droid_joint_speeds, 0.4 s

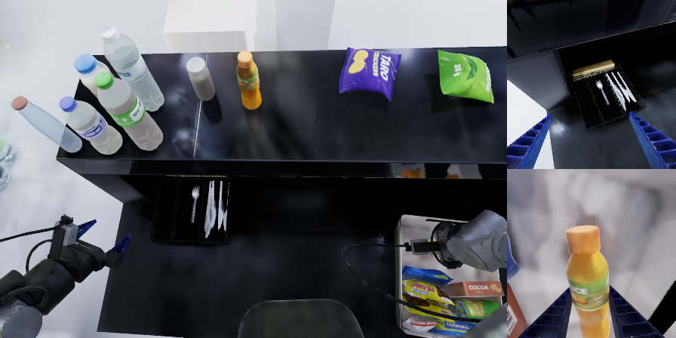R joints 70 -140 -21 -101 86 -18 35, 294 -487 34, 8 -8 -99, 100 0 8, 45. L joints 45 66 58 -123 109 51 117, 340 408 313, 75 -33 -57, -39 -92 1, 103. Camera 141 -10 1099, 39 7 -92, -4 -100 -9

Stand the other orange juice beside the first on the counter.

[-0.24, 0.15, 0.10, -0.15, 0.06, -0.13, -0.01, 0.70, 0.00, 0.00, 0.00, 0.00, 0.00, 0.00, 0.00, 0.00]
